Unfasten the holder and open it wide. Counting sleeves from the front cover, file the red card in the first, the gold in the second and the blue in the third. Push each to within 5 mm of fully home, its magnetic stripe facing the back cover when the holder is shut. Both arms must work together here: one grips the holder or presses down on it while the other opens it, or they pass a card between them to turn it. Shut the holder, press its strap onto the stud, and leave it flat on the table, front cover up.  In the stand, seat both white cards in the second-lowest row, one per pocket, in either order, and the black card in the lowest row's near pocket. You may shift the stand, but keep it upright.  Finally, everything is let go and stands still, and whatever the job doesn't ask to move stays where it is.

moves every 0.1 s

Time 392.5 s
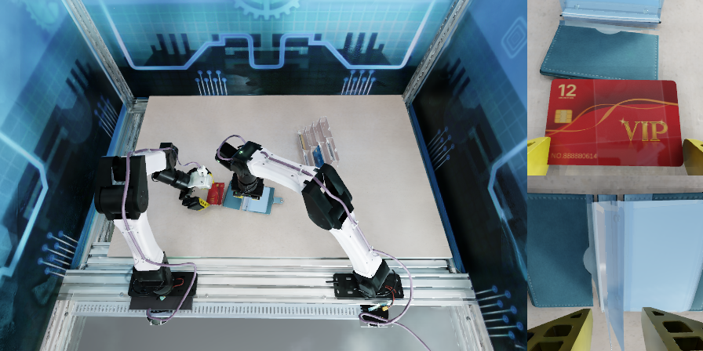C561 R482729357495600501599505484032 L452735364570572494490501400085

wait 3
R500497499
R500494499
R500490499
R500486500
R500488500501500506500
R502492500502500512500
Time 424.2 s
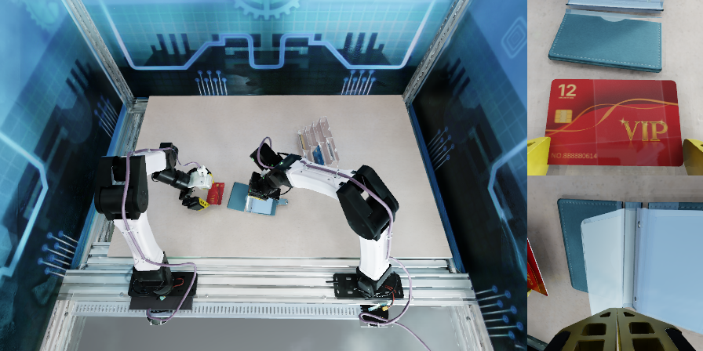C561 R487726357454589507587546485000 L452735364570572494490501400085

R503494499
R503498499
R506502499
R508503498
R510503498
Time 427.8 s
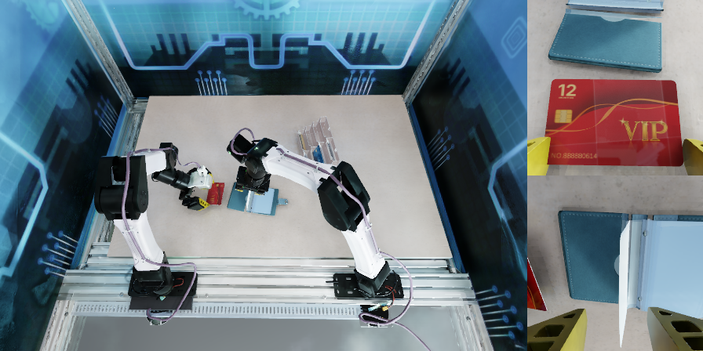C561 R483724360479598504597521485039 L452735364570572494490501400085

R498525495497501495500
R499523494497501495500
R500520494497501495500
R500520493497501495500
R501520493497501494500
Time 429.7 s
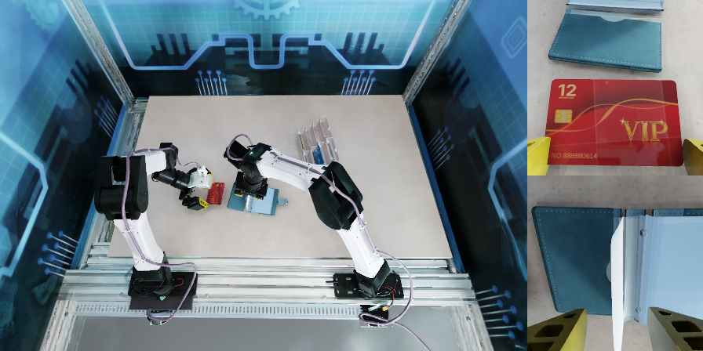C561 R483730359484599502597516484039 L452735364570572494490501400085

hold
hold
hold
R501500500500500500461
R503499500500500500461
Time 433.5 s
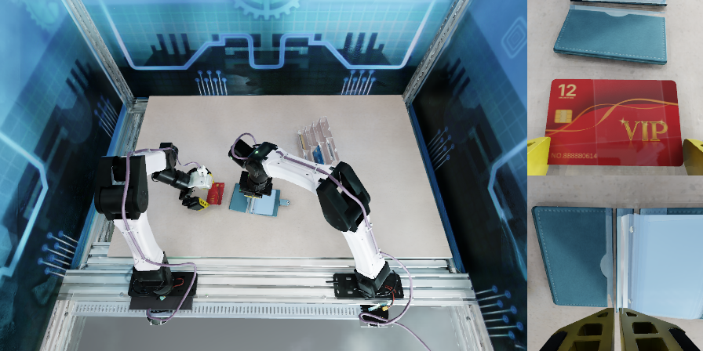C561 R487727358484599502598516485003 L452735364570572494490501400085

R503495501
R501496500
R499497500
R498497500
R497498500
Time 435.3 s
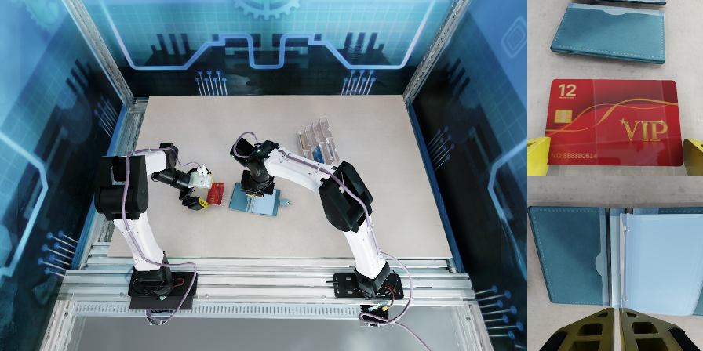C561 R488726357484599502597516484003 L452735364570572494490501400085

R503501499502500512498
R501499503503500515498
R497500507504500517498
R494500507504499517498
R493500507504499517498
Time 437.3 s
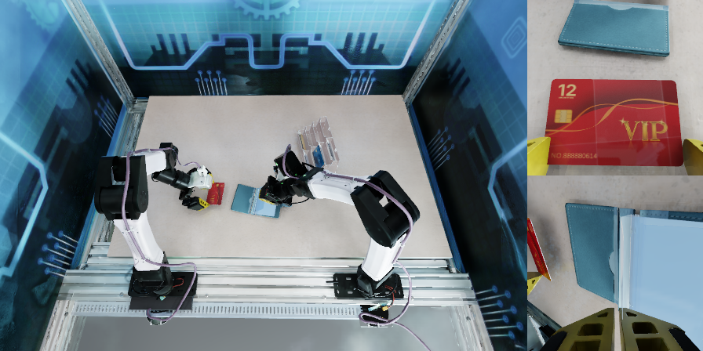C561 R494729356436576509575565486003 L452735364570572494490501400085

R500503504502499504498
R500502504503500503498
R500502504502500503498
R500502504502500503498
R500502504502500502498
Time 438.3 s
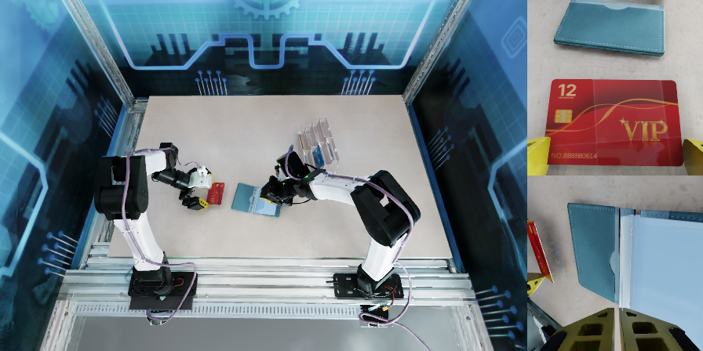C561 R494729357434574511573567487003 L452735364570572494490501400085

hold
hold
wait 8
L508500500500501501490
L515500500500502502490
L521500500500502503490
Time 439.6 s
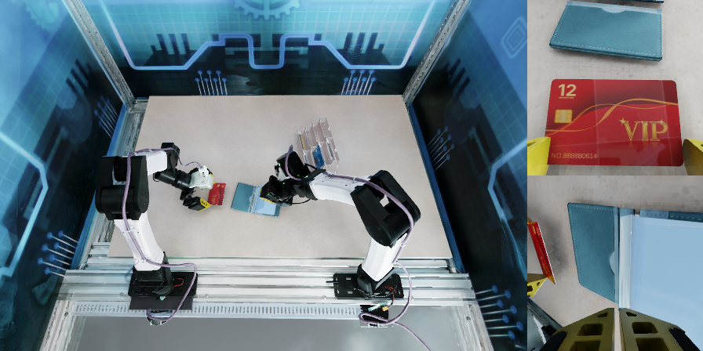C561 R494729357434574511573567488003 L454735363569572492489500401085

L525500501501502504490
L524500503502501504490
L523500505503500504490
L522499505503500505490
L523498505503500505490
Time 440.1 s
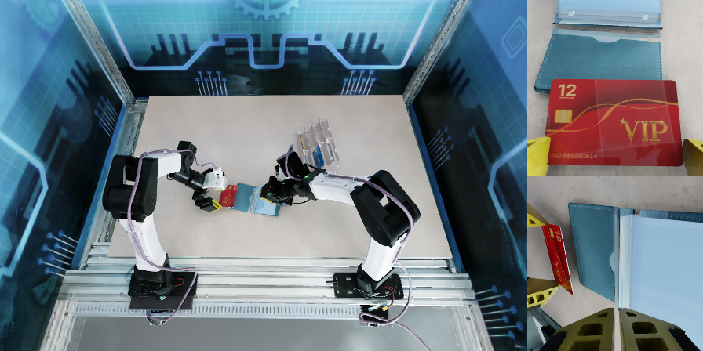C561 R494729357434574511573567488003 L464736362567574488485498401085

L523498505504500505490
L523497507505500504490
L522496509505500504490
L519495510505500503490
L517494511505500503490
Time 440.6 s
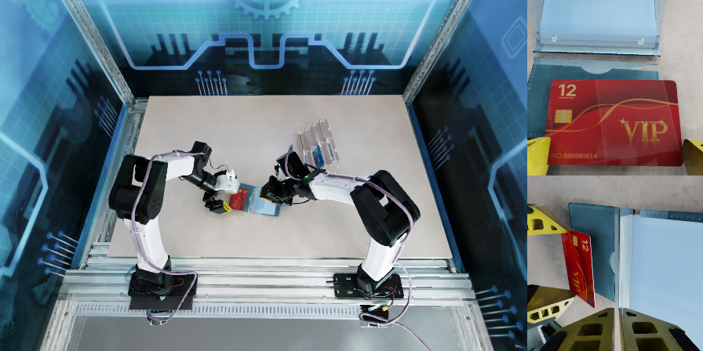C561 R494729357434574511573567488003 L472737360563576485482496402085

L512493514506499502490
L508494514506499501490
L505495513506499501490
L504497513506499501490
L504500512506499501490
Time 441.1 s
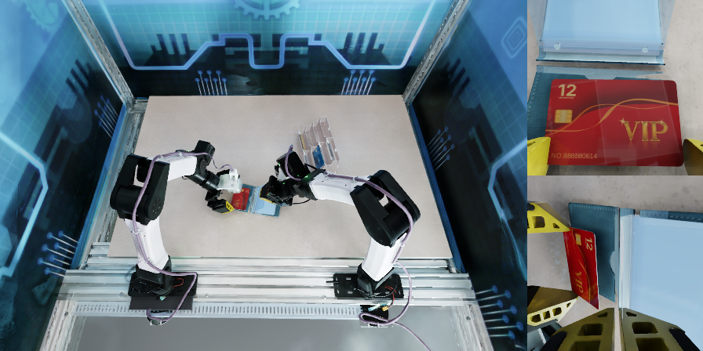C561 R494729357434574511573567488003 L473737360562577486482496402085

L504502512506499501490
L504505511505499501490
L504507509504500501490
L503510507503500501490
L503510505
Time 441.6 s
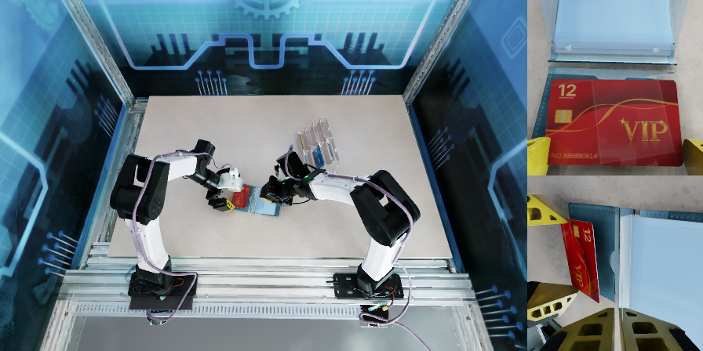C561 R494729357434574511573567488003 L474737362563577488483499401085

L503510504
L502508503
L502508502
L502508502
L502508502
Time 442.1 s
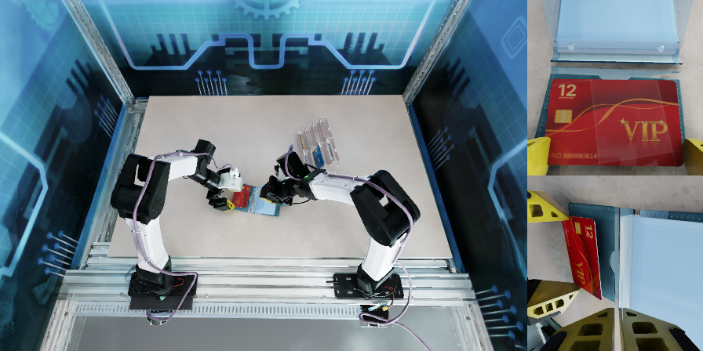C561 R494729357434574511573567488003 L474738363563577489483500402085

L501507501
L501505501
L500503501
L500503500
L500503499
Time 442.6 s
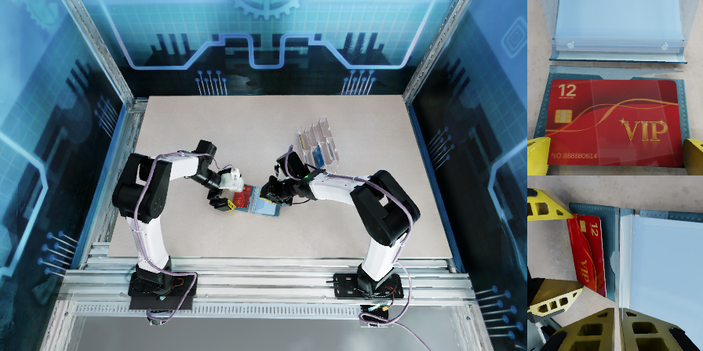C561 R494729357434574511573567488003 L474739363562577489483500401085

L500503499
L499503499
L499503499
R501500500 L500502499
R502499500 L499503499
R503499500 L499502499
R504498500 L499502499
R505499499 L499502499
R506500499 L499503499
R506501499 L499502499
R507502499 L499502499
R507502499 L499502499
R506502499 L499502499
R506502499 L499502499
R506502499 L499502499
R506502499 L499502499
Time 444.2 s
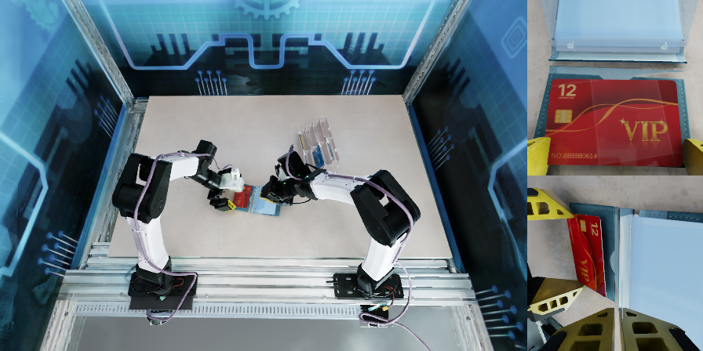C561 R495729357433573510572568488003 L474739363563577489483500401085

R505501498 L499502499
R505501498 L499502499
R504501498 L499502499
R504501498 L499502499
R503501498 L499502499
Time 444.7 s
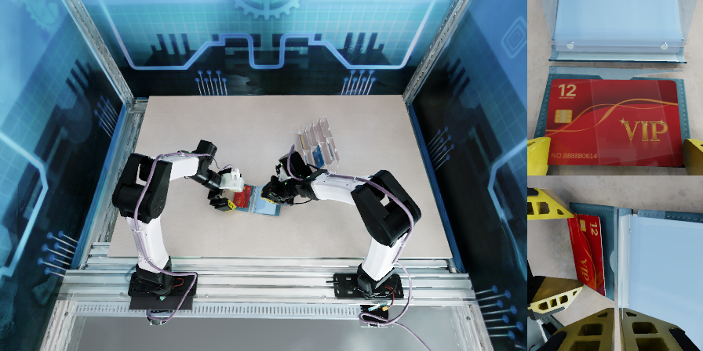C561 R495729357432573510572569489003 L474739363563577489483500401085

R503501498 L499502499
R502501498 L499502499
R502501498 L499502499
R501501498 L499502499
L499502499
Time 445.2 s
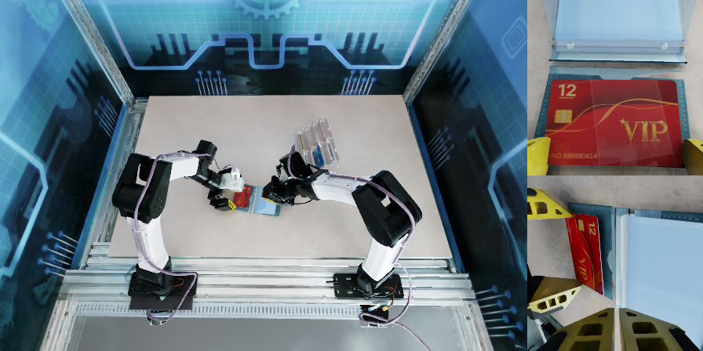C561 R496729357433573511572568488003 L475739363563577489483500401085

L499502499
L498502499
L499502499
L499502499
R500500500500500500520 L498502499
R500500501500500500520 L499502499
R499500500500500500515 L499502499
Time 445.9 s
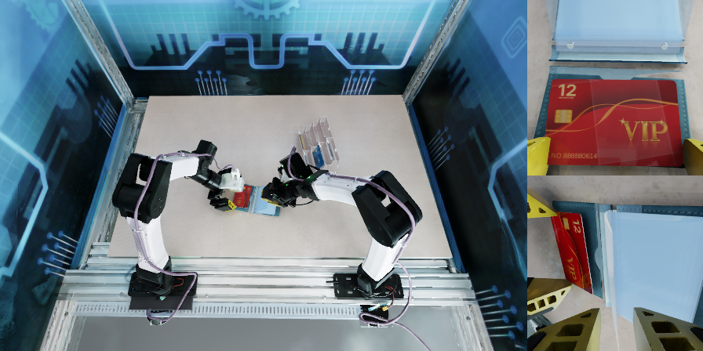C561 R498731356436576510575565485021 L475739363563577489483500401085

R495495504502499503500 L499502499
R494494505503499504500 L498502499
R494494505503499504500 L498502499
R498497504503499503500 L499502499
R502501503502499503500 L498502499
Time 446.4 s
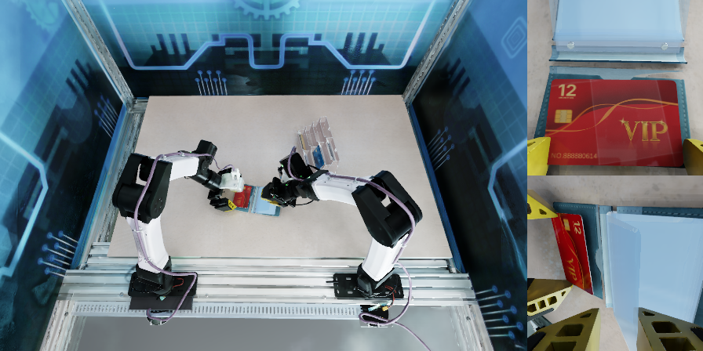C561 R497731356435576510574565486021 L475739363563577489483500401085

R506504501502499503500 L498502499
R510506500502499502500 L499502499
R507503501502498503500 L499502499
R505498502503497503500 L499502499
R505494502503497503500 L498502499
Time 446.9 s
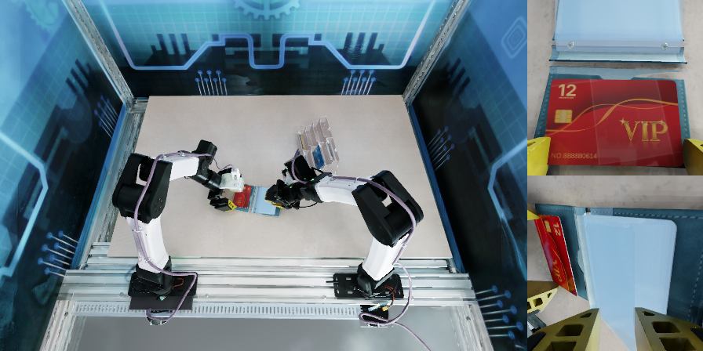C561 R501734355436576510574565485021 L475739363563577489483500401085

R506494500503498503500 L498502499
R508494500502498503500 L499502499
R509495499502498502500 L499502499
R510495499502498502500 L499502499
R507496498502498501500 L498502499
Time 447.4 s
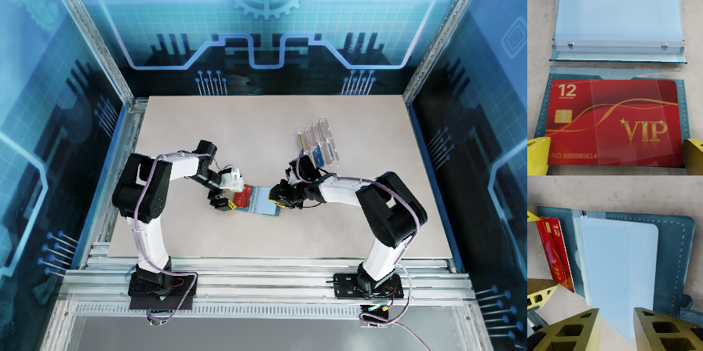C561 R504733355435575511573566485021 L475739363563577489483500401085

R505496498 L498502499
R502496498 L499502499
R502496498 L499502499
R502496499 L498502499
R502496499 L499502499
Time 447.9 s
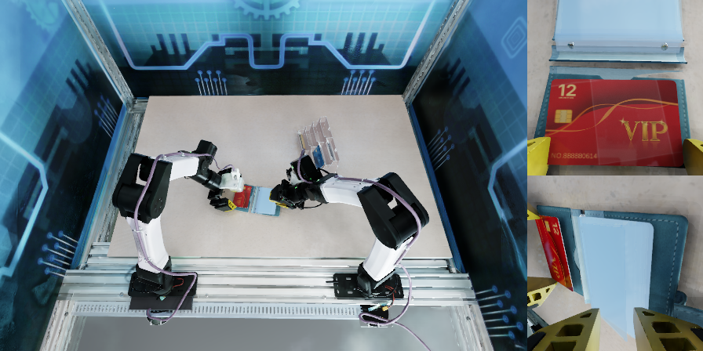C561 R504733355434575511573567487021 L475739363563577489483500401085

R501496499 L499502499
R501498498 L498502499
R500500497 L499502499
R501501498 L498502499
L498502499
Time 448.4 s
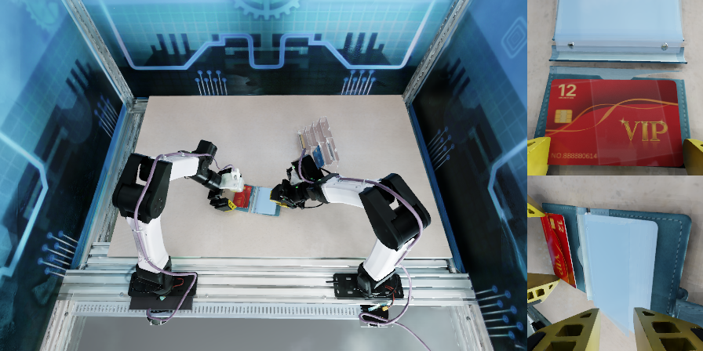C561 R504732355434574511573567488021 L475739363563577490483500401085

L499502499
L499502499
L499502499
L498503499
R497497496500503500479 L498502499
R494494491500506500479 L498502499
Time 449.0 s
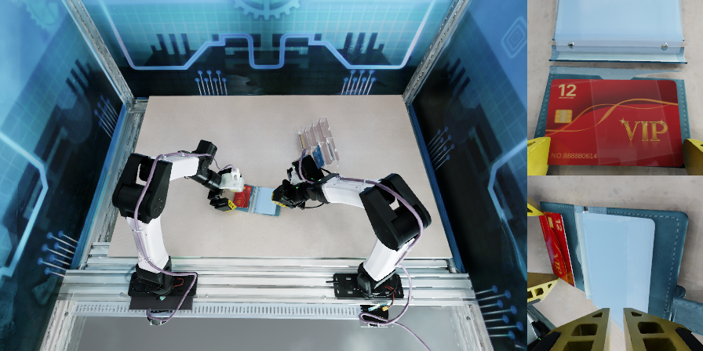C561 R505732354434574511573567487004 L475739363563577490483500401085

R491496490500506500492 L499502499
R488497493501505500500 L499502499
R486500497502504501500 L499502499
R487501499502504501500 L498502499
R489500501503503501500 L498502499
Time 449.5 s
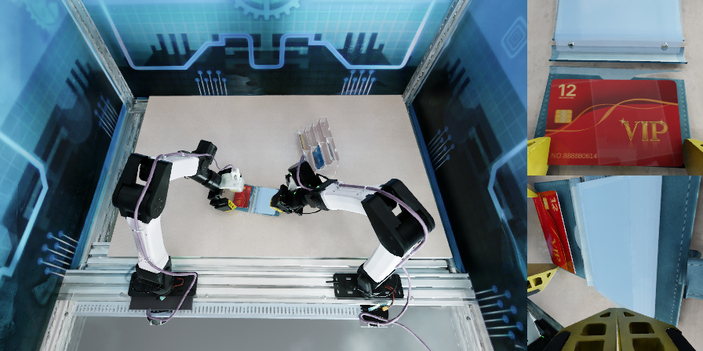C561 R502732349434575511573567483000 L475739363563577490483500401085

R491499504503503501500 L499502499
R494501506503503500500 L499502499
R495505505503503500500 L498502499
R496508504503502500500 L498502499
R496510504503502500500 L499502499
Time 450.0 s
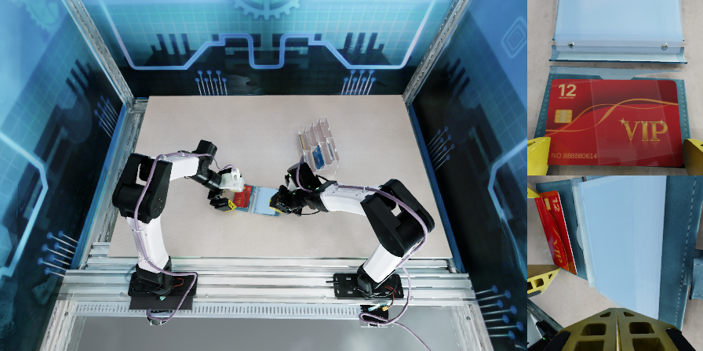C561 R502732349434574512572567483000 L475739363563577490483500401085

R495510504503502500500 L498502499
R495510505503502500500 L498502499
R495512504 L499502499
R495513504 L499502499
R496514503 L498502499
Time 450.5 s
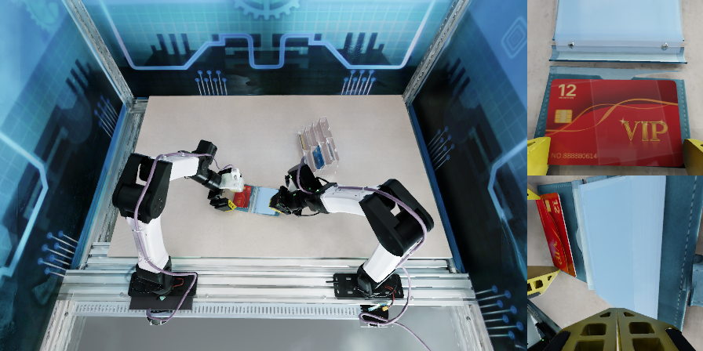C561 R502733350433573513571568484000 L475739363563577490483500401085

R496514503 L498502499
R496512503 L499502499
R496511503 L499502499
R496510503 L499502499
R496510502 L498502499
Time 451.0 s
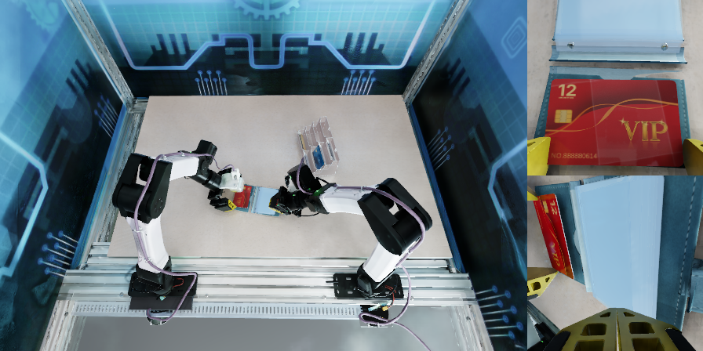C561 R501734350433573514571568484000 L475739363563577490483500401085

R496511502 L498502499
R497509502 L498502499
R498505502 L499502499
R501504500 L498502499
R502504499 L498502499
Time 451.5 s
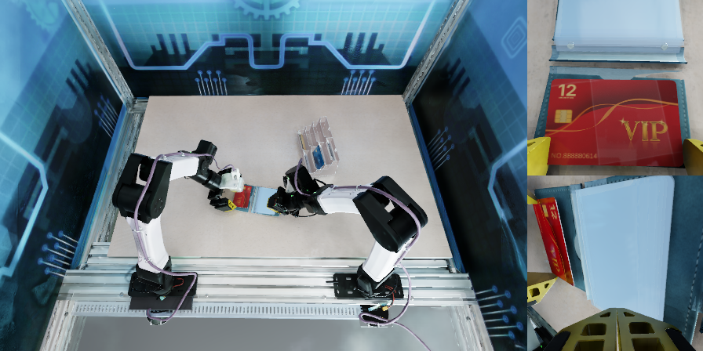C561 R500735351433572515571569485000 L475739363563577490483500401085

R503504498 L498502499
R503504498 L499502499
R503504498 L499502499
R502504498 L499497499
R502504498 L500492500
R503504498 L500492500
R502504498 L500492501
R502504498 L504492501501500503490
R502503498 L507492500501500504490
R502503498 L508492500501500505490
R502503498 L510491500501500505490
R502503498 L511491499501500505490
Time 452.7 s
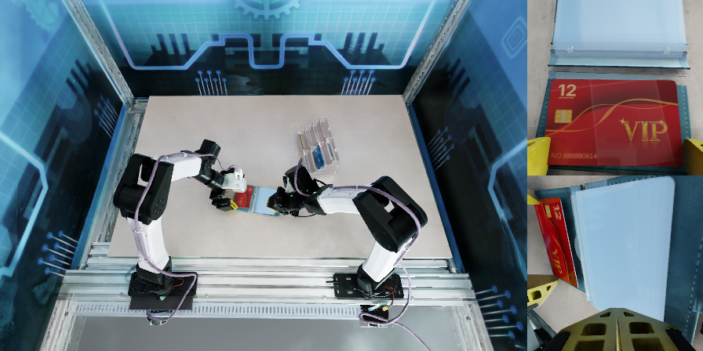C561 R500735351433572516571569485000 L476739363559580490483500401085

R502503498 L511490499502500505490
R503503498 L510492499501500504490
R503503497 L508493500
R503503497 L506493501
R503503497 L505493501
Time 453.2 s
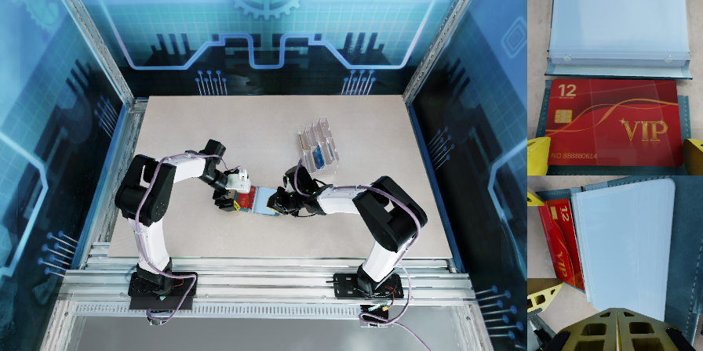C561 R500735351433572516571569485000 L478739363556582491483500401085

R502503497 L505493500
R502503497 L505492501
R502503497 L505492500
R502503497 L505492501
R502502498 L505493500
R502502498 L505492500
R502502498 L505493501
R502502498 L505493501
R502502498 L504490501
R502502498 L502487501
R501502498 L500485501
R501502498 L499483501
R501502498 L499483501
R502502498 L499483501
R501502498 L499483501
R501502498 L499483501
R501502498 L499483501
R501502498 L499483501
R501502498 L500484502
R501502498 L501485502
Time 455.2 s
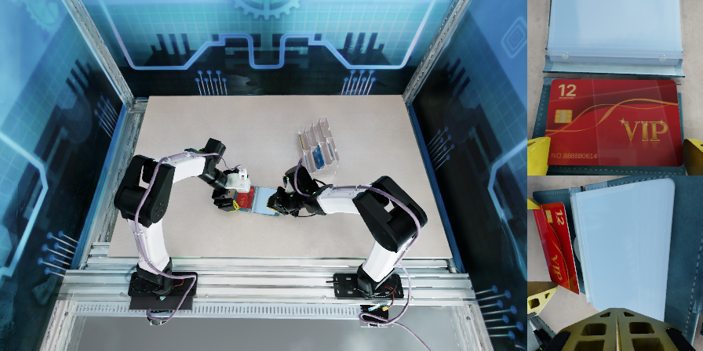C561 R500735351433572516571569485000 L477737362554583490484498401085

R501502498 L502488503503501498490
R501502498 L502493503502501498490
R501502498 L502497502
R501502498 L502499502
R501502498
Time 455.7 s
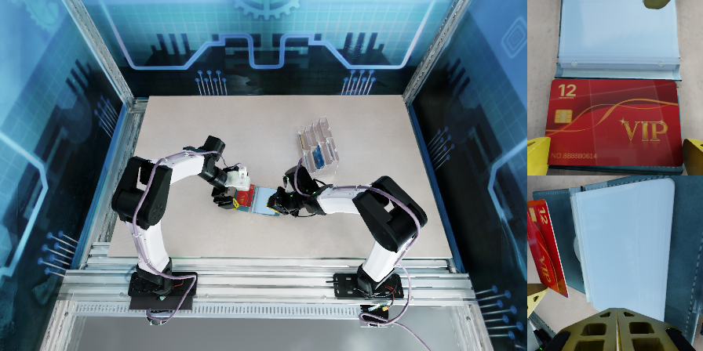C561 R500735351433572516571569485000 L477735363555583491483500401085

R501502498
R501502498
R502502498
R502502498
R501502498 L502502500
R501502498 L504504500
R501502498 L504506500
R502502498 L505508500
R501502498 L506509499
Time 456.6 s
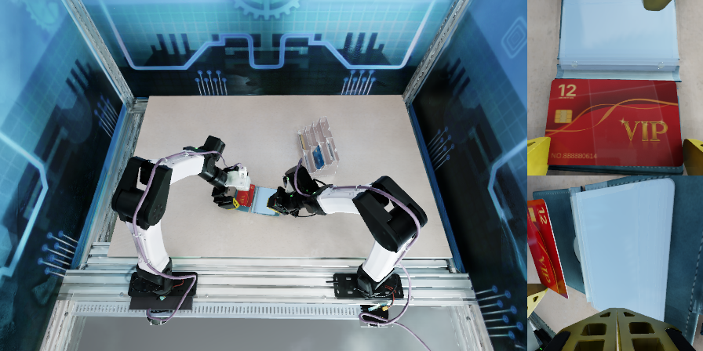C561 R500735351433572516571569485000 L478735363555583491483501402085

R501502498 L506509498
R501502498 L506510497
R501502498 L505510496
R501502498 L504511496
R501502498 L503511496
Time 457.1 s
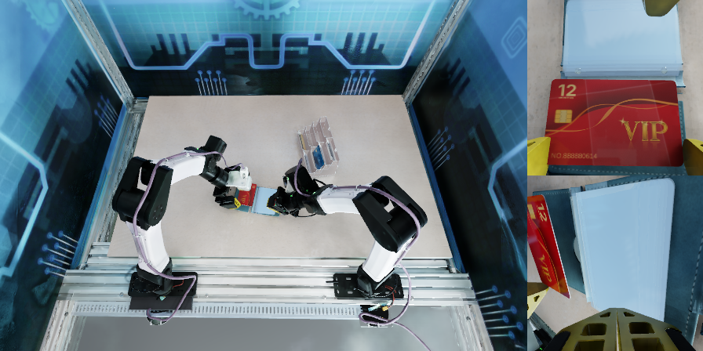C561 R500735351433572516571569485000 L479735364556583492482503402085

R501502498 L503511496497499501490
R501502498 L502511496497499501490
R501502498 L502511496497499501490
R501502498 L501510496497498501490
R501502498 L500509496497498501490
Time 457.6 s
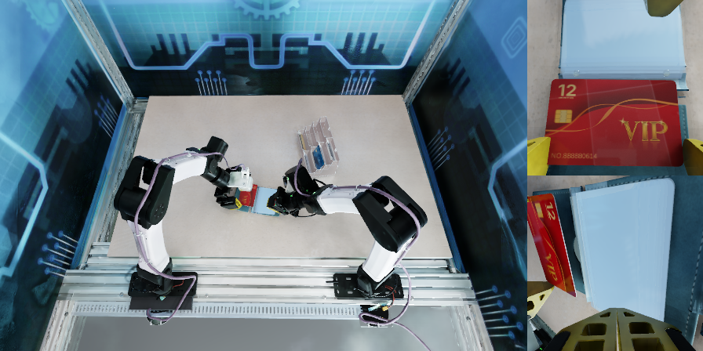C561 R500735351433572516571569485000 L480736363556582491482502402085

R501502498 L499506496
R501502498 L499505496
R501502498 L498503497
R501502498 L499502498
R501502498
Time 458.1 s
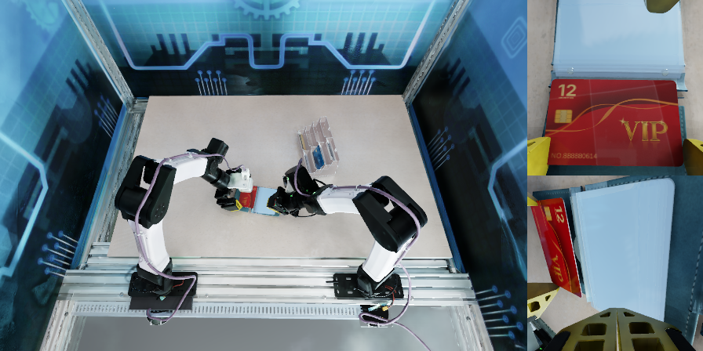C561 R500735351433572516571569485000 L480737362556583491483500401085

R501502498
R501502498
R501502498 L501500499
R502502498 L503500498500502500490
R502502498 L504500496
R501502498 L505500496500503500490
R501502498 L504499497
R501502498 L502499499
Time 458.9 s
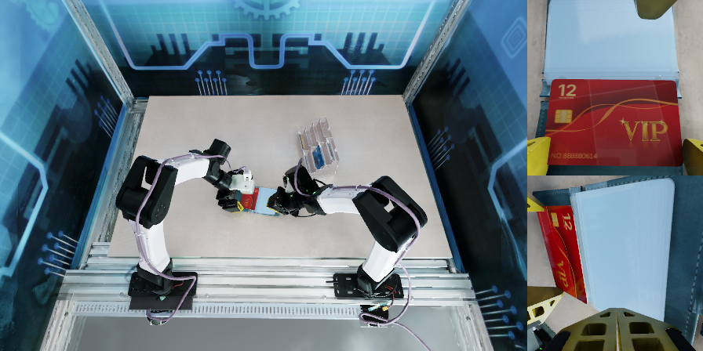C561 R500735351433572516571569485000 L481738361555583489481500402085

R501502498
R501502498
R502502498 L500499501
R502502498 L500498501
R502502498 L500498501
R501502498 L500498501
R501502498 L500498501
R501502498 L500498501
R501502498 L501498501
R501502498 L501499501
R501502498 L500499501
R502502498 L501499501
R501502498 L500498501
R501502498 L500499501
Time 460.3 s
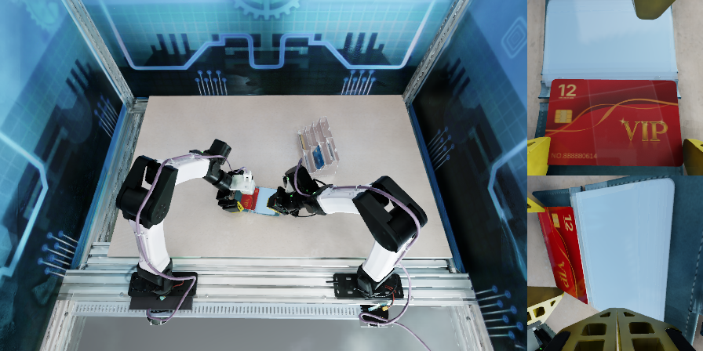C561 R500735351433572516571569485000 L481737361555583489480500402085

R501502498 L500499501
R501502498 L500499501
R501502498
R501502498 L500499501
R501502498 L500499501
R501502498
R502502498
R501502498
R501502498
R501502498
R501502498
R502502498 L501500500500499500490
R501502498 L502500500
R501502498 L502500500500498500490
R501502498 L503500500500497500490
R501502498 L503500500
R501502498 L503500500
R501502498 L502500500
R502502498 L502500500
R501502498
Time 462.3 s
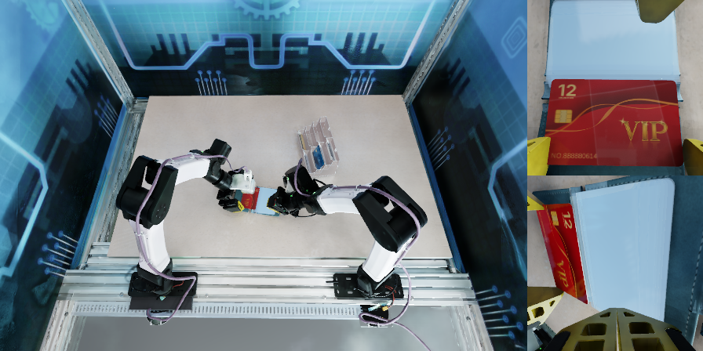C561 R500735351433572516571569485000 L482737361556582489482500402085

R501502498
R501502498
R501502498
R502502498
R501502498
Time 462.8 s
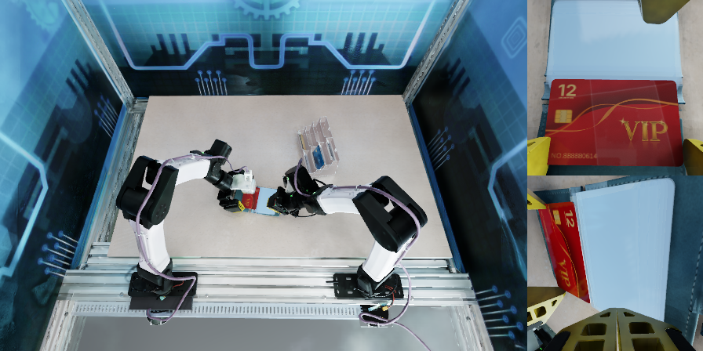C561 R500735351433572516571569485000 L482738361556582490483499401085

R501502498
R501502498
R501502498 L498498501
R502502498 L498498501
R502502498 L499498501
R501502498 L499498501
R501502498
R502502498
R502502498
R501502498
R501502498
R502502498
R501502498 L500498501
R501502498 L500497501
R502502498 L500498501
R502502498 L501497501
R501502498 L501498500
R501502498 L501498500
R501502498 L501498500
R502502498 L501498500
R502502498 L501498500
R501502498 L501498501
R501502498 L501498501
R502502498 L501498500
R501502498 L501498500
R501502498
R501502498
R502502498
R502502498
R501502498
R501502498
R502502498
R502502498
R501502498
R501502498
R502502498
R502502499
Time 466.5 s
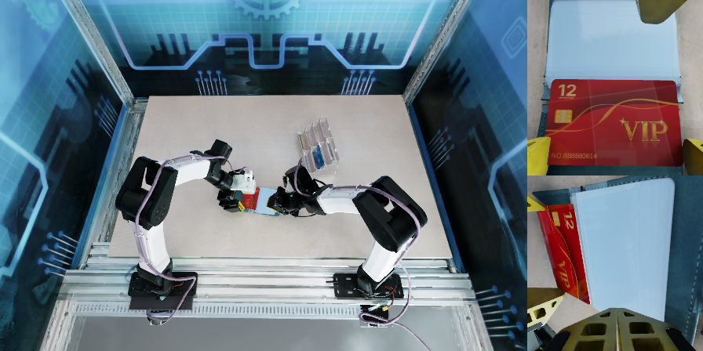C561 R500735351433572516571569485000 L482737361555583490483500401085

R502502498
R502502498
R501502498
R502502498
R502502499 L502499501
R502502499 L504499501
R502502499 L505499501
R501502498 L506500501
R501502498 L506500501
R501502498 L507500501
R502502499 L508501501
R502502499 L509501501
R502502499 L509501501
R501502498 L509501500
R501502498 L509501500
R501502498 L508501500
R502502499 L508501500
R502502499 L508501500
R502502499 L508501500
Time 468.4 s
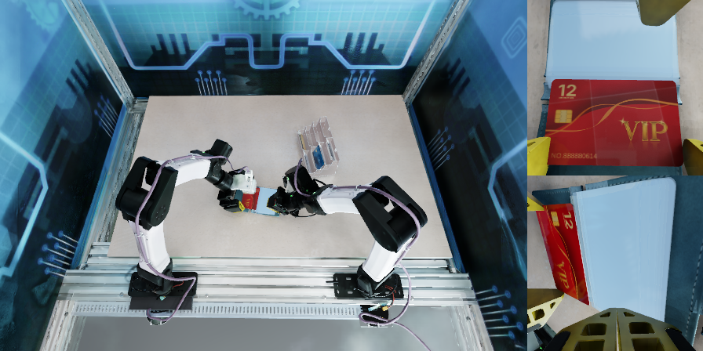C561 R500735351433572516571569485000 L482737361554583490483499401085

R501502498 L508501500
R501502498 L507501500
R501502499 L506501500
R502502499 L505501500
R502502499 L504501500
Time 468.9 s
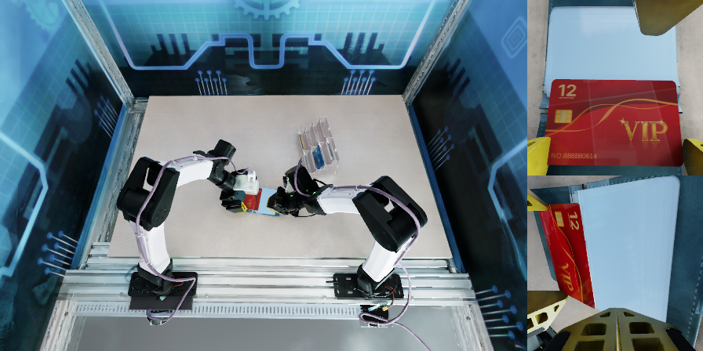C561 R500735351433572515571569485000 L484737361554584491483500402085

R502502499
R502502499
R502502499
R502502499 L502501501
R502502499 L504501501
R502502499 L507501501
R502502499 L509502500
R502502499 L511502500
R502502499 L512502500
R502502499 L510502500
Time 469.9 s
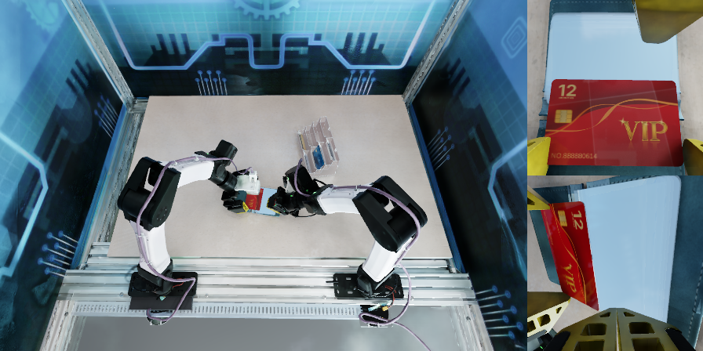C561 R500735351433572515571569485000 L485737360554583491483500401085

R502502499 L508501500
R502502500 L507501500
R502502500 L506502500
R502502499 L506502500
R502502499 L506501500
R502502499 L506501501
R502502500 L505501501
R502502500 L505501500
R502502499 L504501500
R502502499 L504501500
R502502499 L504501500
R502502500 L505502500
R502502500 L507502500
R502502499 L509502500
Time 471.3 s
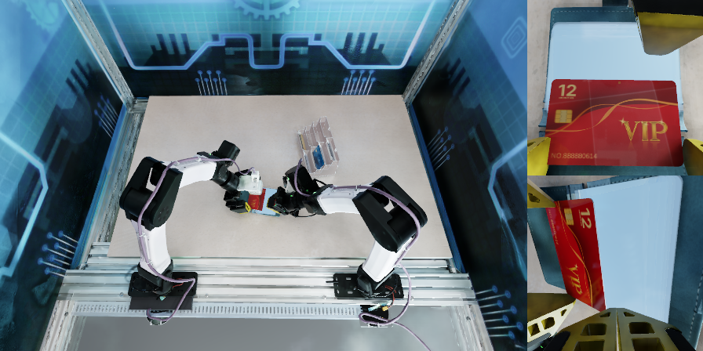C561 R500735351432572515571569485000 L488737360555583490483500401085

R502502499 L507502499
R502502500 L505502500
R502502500 L502502501
R502502500 L502502501
R502502500 L502502501
R502502500 L501502501
R502502500 L501502501
R502502500 L501502501
R502502500 L501502501
R502502500 L501502501
R502502500 L501502501
R502502500 L501502501
R502502500 L500502501
R502502500 L500502501
R502502500 L500502501
R503498500 L499502500
R504493499 L498501500
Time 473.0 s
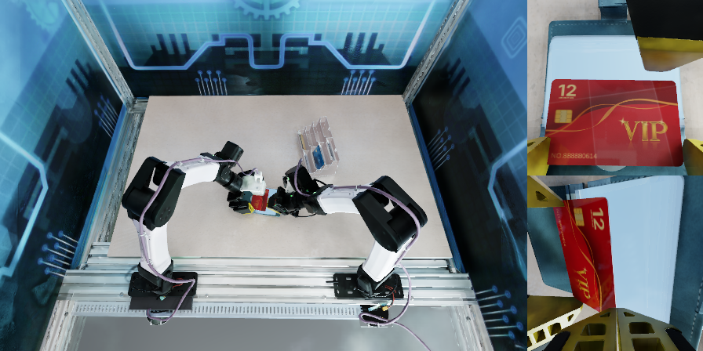C561 R500735351432572515570569485000 L490737360556582490483500402085

R505489499 L498501500
R505486499 L498501500
R504486500 L495501502
R501487501 L493502504501499503490
R500487504 L492502504501498503490
